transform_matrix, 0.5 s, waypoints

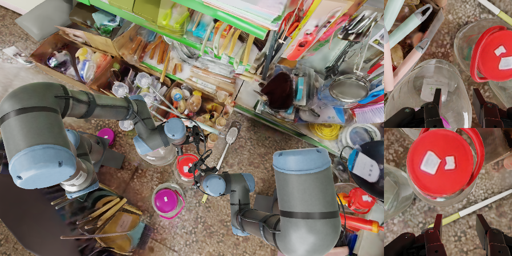R 46 -73 348, 12 14 -98, 83 -55 2, 42. L 156 78 405, -2 -1 -100, -92 -40 2, 39. Camera -11 -34 1509, 23 7 -97, 28 -96 0
right matrix: 0.541 0.832 0.121 0.046 0.821 -0.554 0.140 -0.073 0.184 0.023 -0.983 0.348; gripper: 0.042
left matrix: 0.402 -0.915 -0.020 0.156 -0.916 -0.402 -0.011 0.078 0.003 0.022 -1.000 0.405; gripper: 0.039

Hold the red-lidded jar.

right matrix: 0.627 0.629 0.460 0.008 0.510 -0.777 0.368 -0.048 0.589 0.004 -0.808 0.316; gripper: 0.075
left matrix: 0.331 -0.944 0.000 0.135 -0.944 -0.331 0.003 0.033 -0.003 -0.001 -1.000 0.397; gripper: 0.037
